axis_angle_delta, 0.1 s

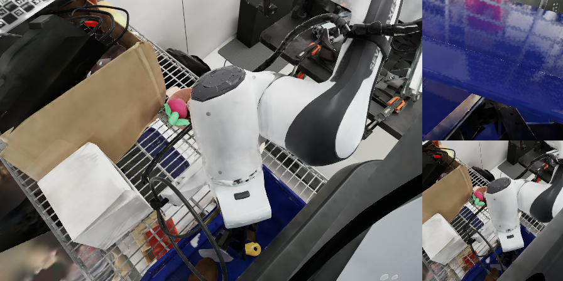R 810 137 65, 17 46 -87, -94 -18 -29, 39. Camera 893 129 611, -30 -34 -89, -76 65 0

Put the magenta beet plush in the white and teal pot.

position: -0.2 0.1 0.4; rotation: 0.03 0.91 0.42 0.6; gripper: 3.9
